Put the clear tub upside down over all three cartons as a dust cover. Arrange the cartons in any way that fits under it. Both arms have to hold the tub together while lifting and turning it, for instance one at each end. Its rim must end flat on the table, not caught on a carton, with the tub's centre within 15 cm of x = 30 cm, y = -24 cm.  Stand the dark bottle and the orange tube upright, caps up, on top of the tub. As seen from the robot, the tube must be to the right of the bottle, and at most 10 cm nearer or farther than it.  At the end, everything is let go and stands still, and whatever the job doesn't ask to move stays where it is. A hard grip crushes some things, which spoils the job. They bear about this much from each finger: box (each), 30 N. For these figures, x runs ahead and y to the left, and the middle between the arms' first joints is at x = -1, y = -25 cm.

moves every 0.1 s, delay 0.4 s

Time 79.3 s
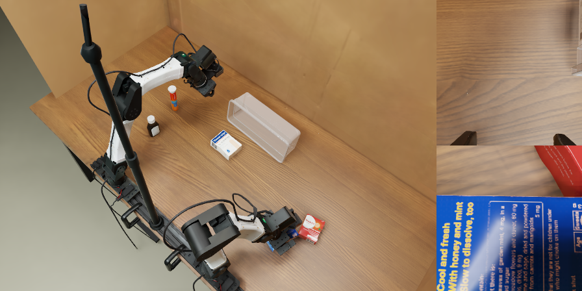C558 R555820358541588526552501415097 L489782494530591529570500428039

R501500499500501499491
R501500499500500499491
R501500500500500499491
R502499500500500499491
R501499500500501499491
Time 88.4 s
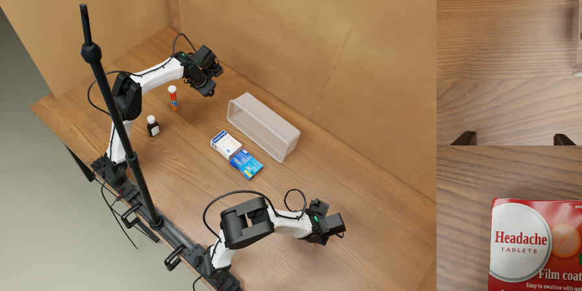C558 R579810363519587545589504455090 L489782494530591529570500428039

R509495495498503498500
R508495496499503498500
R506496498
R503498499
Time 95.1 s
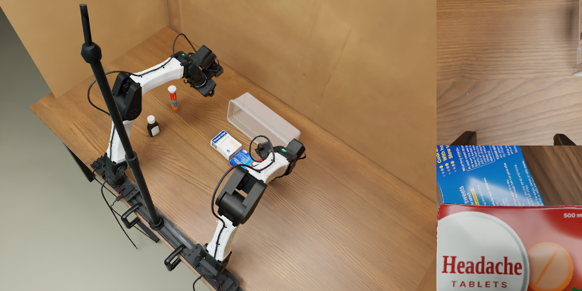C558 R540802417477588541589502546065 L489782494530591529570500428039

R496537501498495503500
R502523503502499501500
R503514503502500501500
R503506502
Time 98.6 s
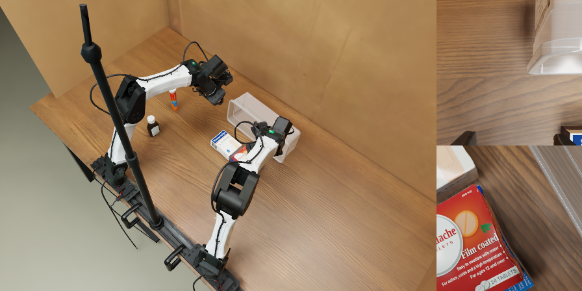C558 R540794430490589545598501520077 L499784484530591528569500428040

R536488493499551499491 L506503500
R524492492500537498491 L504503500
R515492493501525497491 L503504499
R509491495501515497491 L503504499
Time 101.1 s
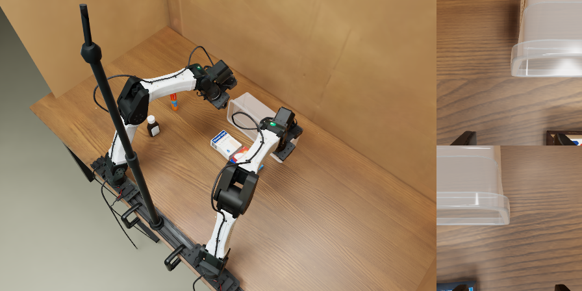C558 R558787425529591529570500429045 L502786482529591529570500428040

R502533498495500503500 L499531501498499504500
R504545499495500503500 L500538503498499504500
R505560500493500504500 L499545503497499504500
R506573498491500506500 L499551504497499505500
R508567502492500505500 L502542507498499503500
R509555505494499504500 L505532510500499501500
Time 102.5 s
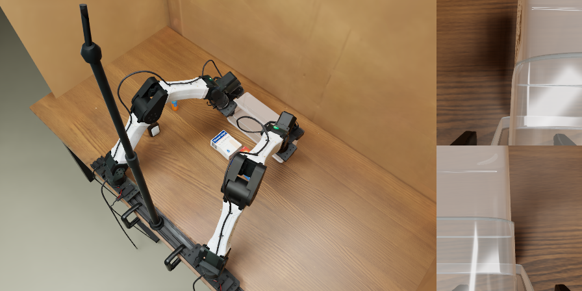C558 R564802435531590532571501429045 L511805488530591529570500429040

R503522494496500503500 L494501502
R503522495496500503500 L493501502
R503523494496500504500 L494501502
R502521495496500503500 L494501502
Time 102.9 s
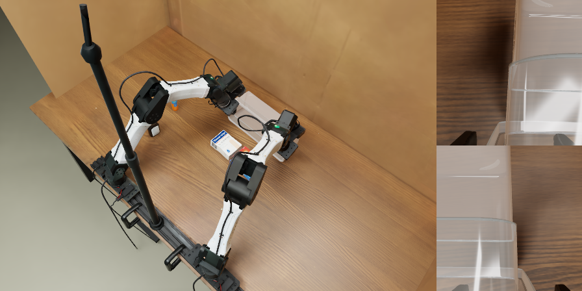C558 R565801435531589532571500429045 L512805488530590530570500429040

R501514497497500502500 L495500502
R499505499 L496500502
L497500500
hold
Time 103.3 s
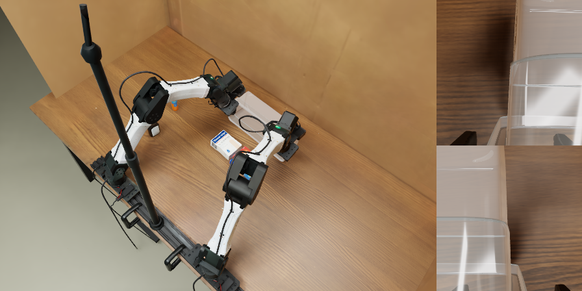C558 R565804434530590530571500429045 L512805488530591530570500429040

hold
hold
hold
hold
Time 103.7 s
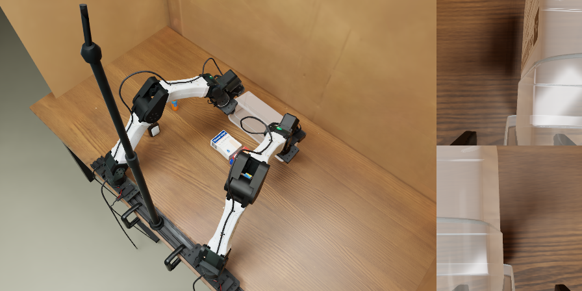C558 R566807434530591528571499429045 L511805489529591530571500430040

hold
L500498500
L501498500
L501497500
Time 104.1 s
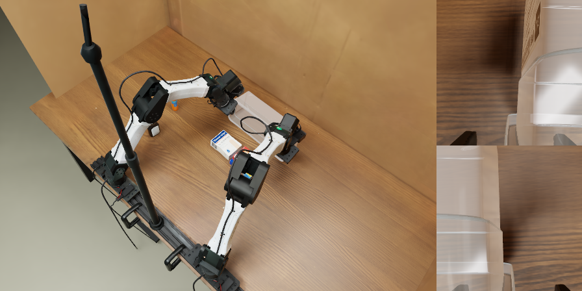C558 R566807434529591528571499429045 L511805489529591529571500430040

R499500500500500500460 L501497500501501500460
R500500500500500500460 L501497500501501500460
R500499500500500500480 L501497500500500500485
R501500499500500500493 L500497501500500500493
R501500499500500500493 L501498501500500500493
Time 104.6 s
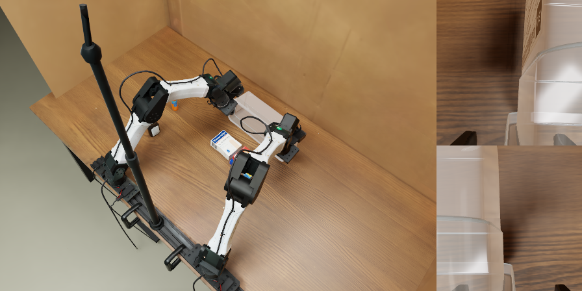C558 R566807434529591528571499429033 L511806489528591529571500429027

R501500499500500500493 L501497501500500500493
L501497501
L501497501
L502498501
L502498501
L502498501
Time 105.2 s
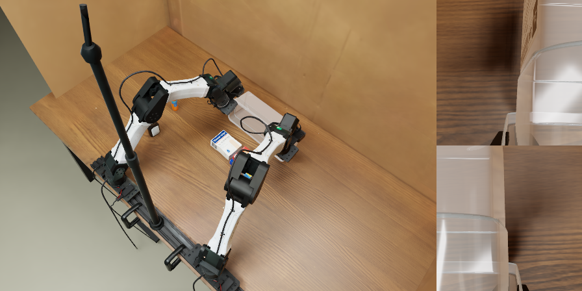C558 R565807434528592529571500430008 L511806489528591529571500429008

L502498501
L502499501
L502499501
L502499501
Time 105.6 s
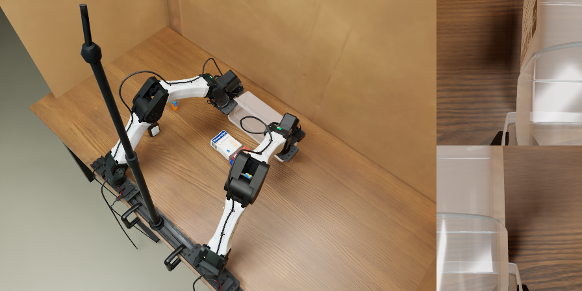C558 R565807434528592529571500430008 L510805489528592529571501429008

R502488502502500498493 L504488502502500497493
R502477505503500497493 L507477503503500496493
R497476499502500498493 L501476498502500497493
R493477493501500498494 L495477493502501498493
R486482486503500495494 L489483486505501495493
R481487481506500492494 L484488481508501492493
R477493477509500489494 L480495478510501490493
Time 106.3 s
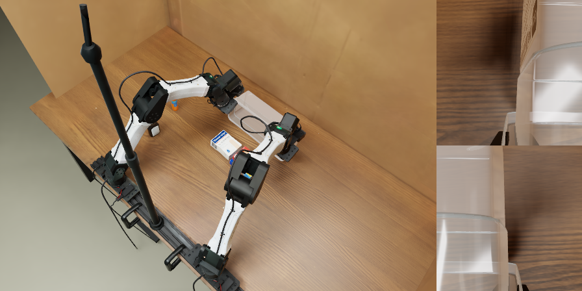C558 R565806434528592529571501430008 L510804489528592529571501429008

R475498474510500487494 L477500477512501489493
R475500473511500486494 L476503476513501488493
R476501473511500486494 L476504476513500488493
R476503473511501486494 L476505477513500488493
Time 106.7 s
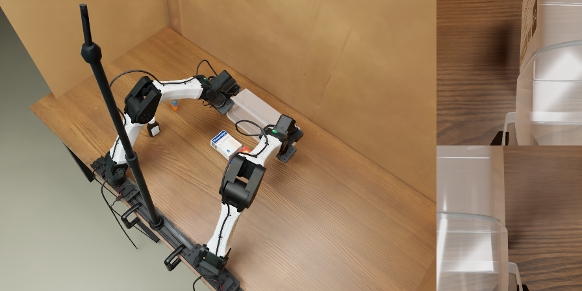C558 R562802432533587536572501430008 L508800486534587535571501429008

R477504474510501486494 L476508478512500488493
R476513473508500487494 L474517478511500490493
R477521472507500488494 L474526477510500492493
R477523471506500488494 L474527477510500493493
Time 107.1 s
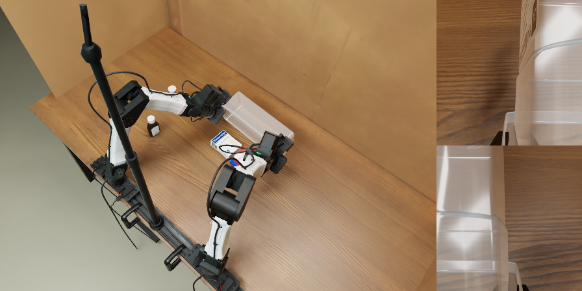C558 R557803426547573550572501430008 L502800480549572549570501429008

R478522472506500488494 L474526478510500493493
R480528475505500487494 L476532481510500493493
R481538477504500488494 L476543482509499494493
R486538482502500491494 L480543487506499496493
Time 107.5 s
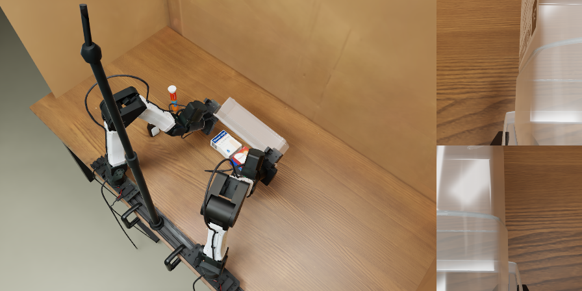C558 R551805420558554560571501430008 L496803475560554559570501428008

R491533486501500493494 L485537491504499497493
R496513493501500495494 L491518496503498497493
R498501497501501497494 L494506498501498498493
R497498497 L494502498
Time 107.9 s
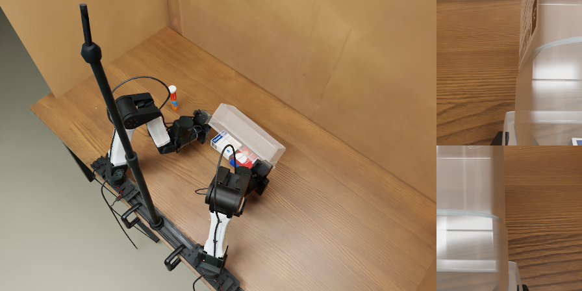C558 R547809416567532568571501429008 L493806471568531566569502428008

R497499496 L494503498
R497500496 L494503498
R497500496 L494504498
R497501496 L494504498
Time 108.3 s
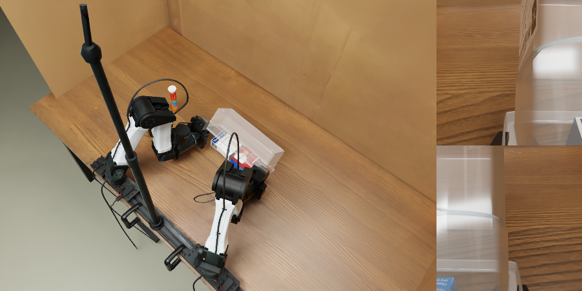C558 R547812416568524569571501430008 L492810470570524568569502428008

R497500496 L494504498
R498502496 L494505498
R498502496 L494506498
R499502497 L495505498
R500501497 L496504499
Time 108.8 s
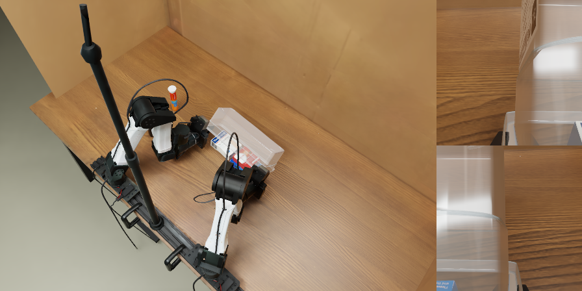C558 R547811416568524569571501429008 L492809470570523568570502428008

R501500498 L498503500
L498503501
L498502501
L499502501
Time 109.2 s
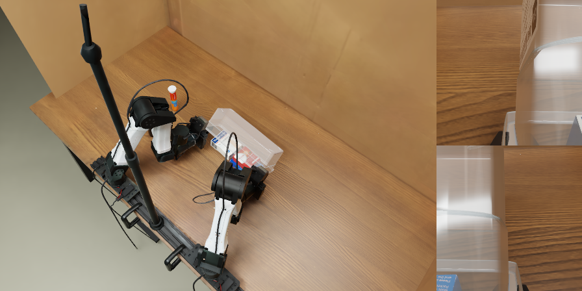C558 R546812415568524569571501429008 L491810470569523568570502429008

L499501501
L499501501
hold
R498506496498500501509 L495506497499500502509
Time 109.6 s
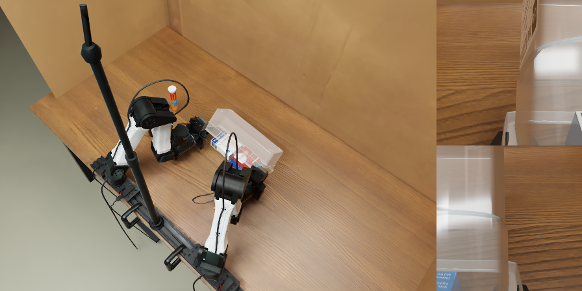C558 R546812415568524569571500429008 L491810469569524568570501429008

R494513492496499502500 L492512493498501504500
R490512490496499502500 L490510490498501504500
R488511488497499502500 L490506488498501503500
R485509484497499503516 L486504485498501503515
R482507482497499504516 L483503483498501504515
R481505486499499504508 L485500482498502503508
R481500492502498504500 L492494481498503501500
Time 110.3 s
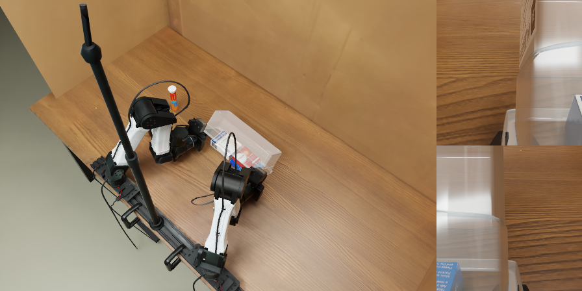C558 R544812413568525569571499430008 L489811468569525568570501429008

R482501493502498505500 L494495483498503501500
R483503494502498506500 L494498483497503501500
R485505496502498506500 L495505485496504503500
R487507498502498506500 L495510486496504504500
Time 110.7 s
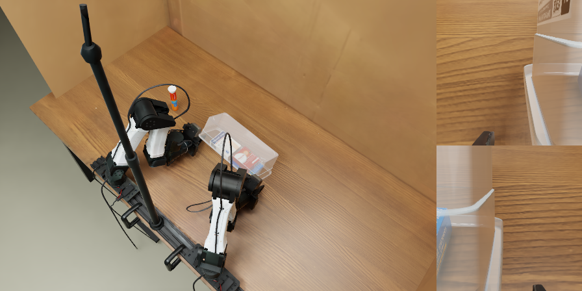C558 R540817405569531565570494429023 L481816463565533568572503430022

R488505501502498506500 L499506488497504502500
R488505502503497506500 L502503489498504500500
R488501503504497506500 L503499489498504500500
R488498503504497506500 L502497489498505500500
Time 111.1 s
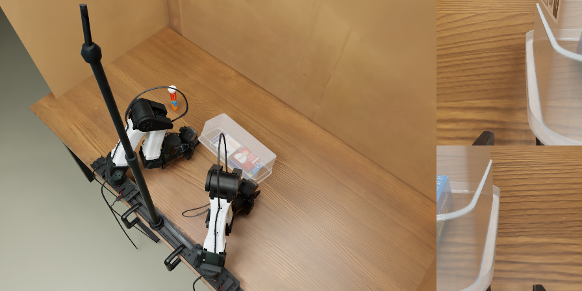C558 R536819401569535563569493428023 L477818459563538568572503431022

R485493501503497507500 L499491486497505501500
R483484499504497507500 L499483484497505500500
R482480499505497508500 L498478482497505499500
R482482497504498508500 L496480482496504500500
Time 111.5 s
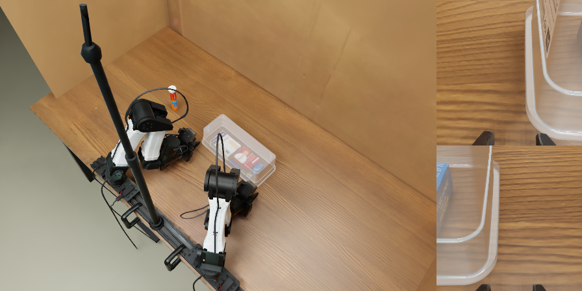C558 R534820399568538563569494428023 L476819458562540567573502431022

R487489500503499507500 L498488487497503501500
R492494504504499506500 L503492493498503500500
R494499506503499505500 L505497495498503500500
R494499507504498505500 L507496495499504499500
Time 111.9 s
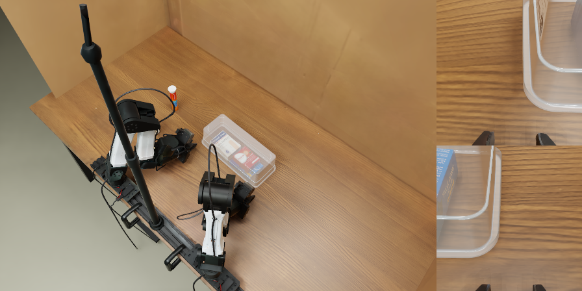C558 R531818396566544561570493429023 L472817454561546565572503430022

R494496509505498504500 L509493496500504497500
R494495510505498504500 L509494496500504498500
R494495510505498504500 L508494496500504498500
R494495511505497504500 L508494496500504498500
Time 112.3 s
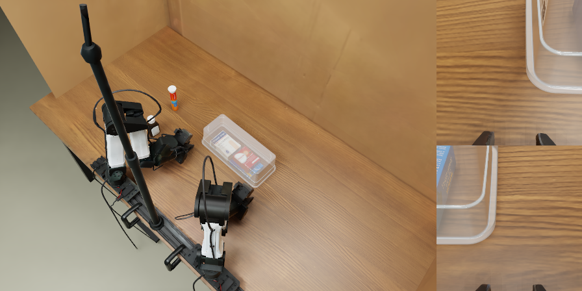C558 R529817394566547559569493428023 L470816452559550564572503431022

R494496510505497503500 L507496496500504499500
R495498509503497503500 L506499497500503500500
R496499508502497502500 L504499498
R497500505 L502500499
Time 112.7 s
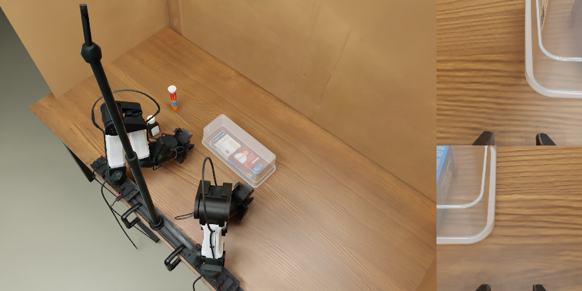C558 R529817393566546559569495427023 L470815452559549564572502431022

R498500503
hold
hold
hold
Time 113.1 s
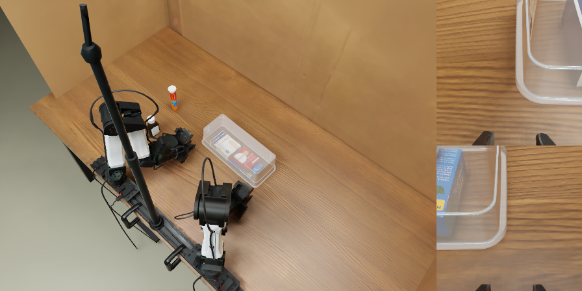C558 R528816395564546562570498429023 L472814452561549563571501430022

hold
hold
R501484505503501501500 L504483504500499496500
R502467511507501501500 L509466507501498493500
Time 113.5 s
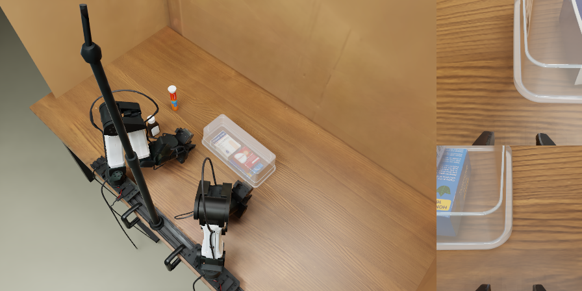C558 R528816396563546562571499429023 L472814452561549562571502429022

R502450509507501503500 L504451514499497494500
R502447501503501506500 L495448518497495497500
R502449490500501508500 L480449533496491499540
R503450486499502509500 L473452545496489500540
R503462482497501509500 L465469558495488502528
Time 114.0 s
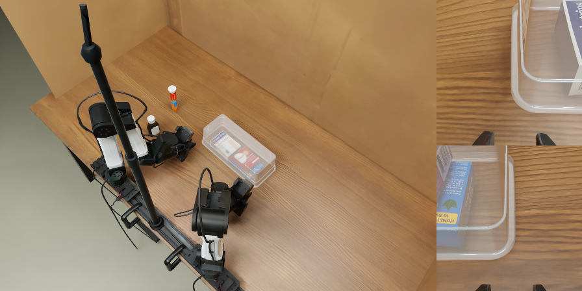C558 R528811397563547562571499429023 L473809452561549562570502429022

R504470481497501509500 L463483565495489503510
R503481483497500507500 L463489567497491503505
R502488485497499506500 L465491566498492502500
R500497490496498504500 L474491554499495501500
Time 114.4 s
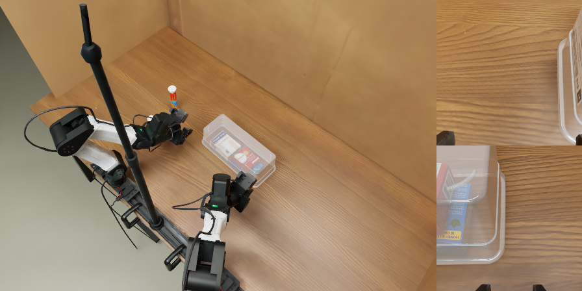C558 R527797392559556558570499429023 L464795464551555566579501438064

R499504494495498503500 L480493544499497501500
R499506497495498502500 L490498523
R500506497496499501500 L496502508498502500500
R501504498497499500500 L500505500498503500500
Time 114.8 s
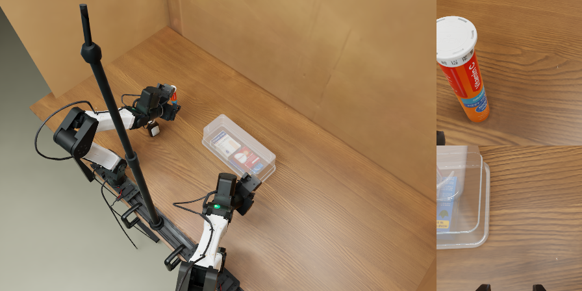C558 R528791385555564554569502428023 L450789487539557573588501452071

R502504497497500500500 L499504501
R502504497497500500500 L497504502
R503503497497500500500 L496504503
R503504497497500500500 L496504503
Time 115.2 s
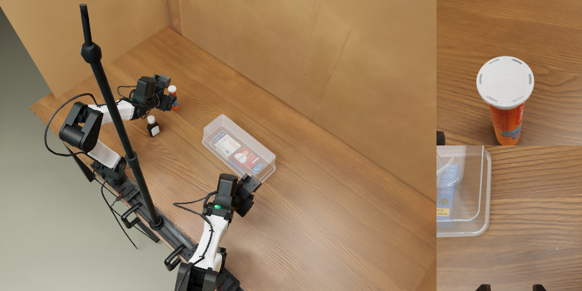C558 R527792384552566554570502429023 L447787494538557573588501453071

R503503497497500499500 L496504502
R502503498 L497504502
R501502498 L499503501
R501501499 L499503501
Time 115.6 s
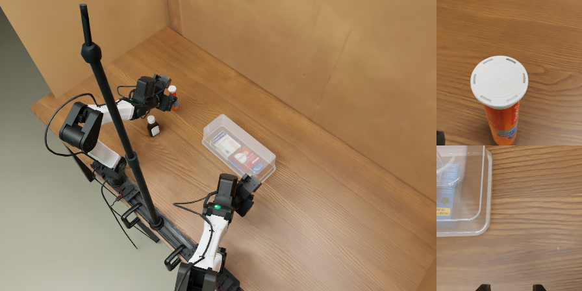C558 R527792384552567553570502429023 L448787494539557572588501452071

hold
hold
hold
hold
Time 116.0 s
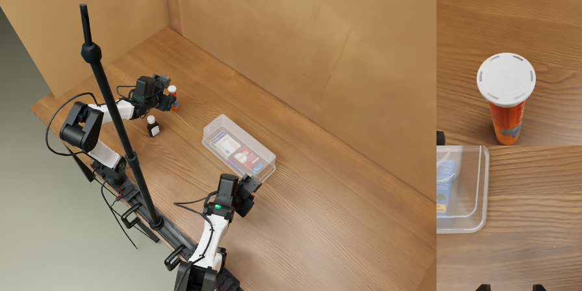C558 R527793384552568552571500429023 L447788494539558572588501452071

L500505505499499501500
L500510509
L504517518
L508521524
L512524524
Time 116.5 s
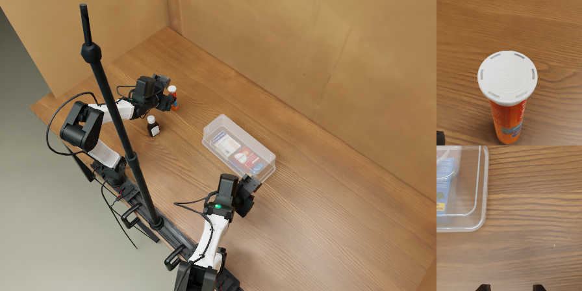C558 R527793384552568552571500430023 L447788494538559571588501452071

L513525522
L509513513
L504503505502501499500
L502496502
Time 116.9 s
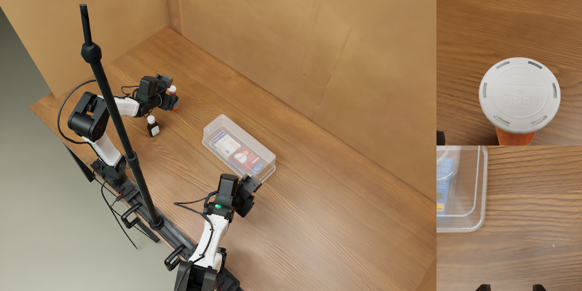C558 R528793384552568552571500429023 L448795500537559571588501453071

L502498500
L500501498
L500501498
L500501498
